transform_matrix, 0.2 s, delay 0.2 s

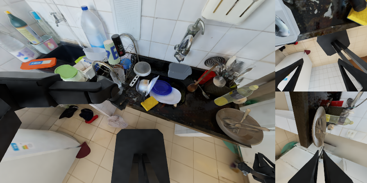R 134 -552 101, 82 -45 -35, 40 0 92, 11. L 393 147 118, -8 -3 -100, -54 -84 7, 95. Base. Camera 218 27 570, 50 0 -86, 0 -100 0
right matrix: 0.416 0.398 0.818 0.134 0.891 0.002 -0.454 -0.552 -0.182 0.917 -0.354 0.101; gripper: 0.011
left matrix: 0.835 -0.544 -0.080 0.393 -0.548 -0.836 -0.034 0.147 -0.048 0.072 -0.996 0.118; gripper: 0.095
base: 0.000 0.000 0.000

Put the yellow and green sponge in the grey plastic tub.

right matrix: 0.416 0.397 0.818 0.134 0.891 0.003 -0.454 -0.551 -0.183 0.918 -0.353 0.101; gripper: 0.012
left gripper: 0.096
base: 0.006 -0.005 -0.039
